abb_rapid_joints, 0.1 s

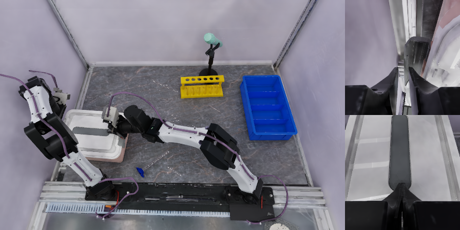R joints 65 127 100 10 -19 -8, 222 296 174, 8 96 -26, 100 -8 3, 0. L joints 36 109 98 -76 -10 41, 252 552 140, -4 17 -98, -8 -98 -16, 14. Camera -154 -13 967, 50 4 -87, 3 -100 -4
T_ROB_R: MoveAbsJ [65.0,126.7,99.9,10.1,-18.5,-8.1], vmax, fine, tool0;
T_ROB_R: g_MoveTo 0.0;
T_ROB_L: MoveAbsJ [36.2,109.1,98.4,-75.5,-9.6,40.8], vmax, fine, tool0;
T_ROB_L: g_MoveTo 13.8;

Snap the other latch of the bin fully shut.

T_ROB_R: MoveAbsJ [64.9,127.6,99.7,6.2,-18.5,-8.2], vmax, fine, tool0;
T_ROB_L: MoveAbsJ [36.0,108.5,96.7,-74.0,-9.6,40.6], vmax, fine, tool0;
